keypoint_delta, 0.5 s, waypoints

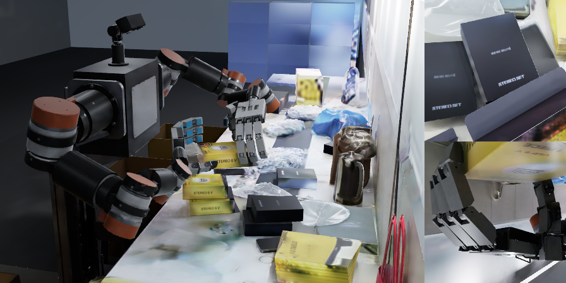R -8 598 1780, 98 3 21, 16 56 -81, 138, tips -101 -35 149, -163 -199 128, -132 -215 127, -103 -234 125. L 123 613 1871, 22 97 14, 34 6 -94, 113, tips -102 40 146, -146 188 137, -109 192 140, -70 192 140. Camera 908, 0 30 95, 100 0 0

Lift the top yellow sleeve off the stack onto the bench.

R498520508489496515512436477t500500500i500500500m500500500r500499500 L500500500499500504502500496t500500500i500500500m500500500r500499500
